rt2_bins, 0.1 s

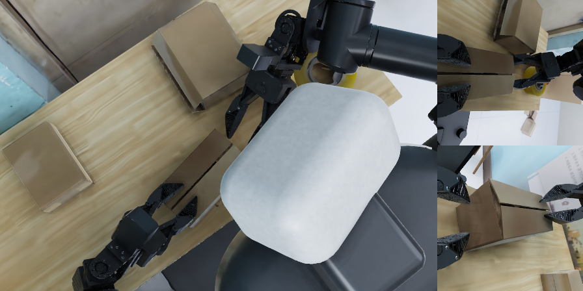R 236 -53 66, -33 77 -54, 93 16 -33, 45. L 208 97 137, 15 -79 -59, -98 -18 0, 27. Camera 107 97 1159, 13 -10 -99, -60 -80 0

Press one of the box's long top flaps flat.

0 128 128 128 128 128 128 135 127 128 127 128 128 128 184
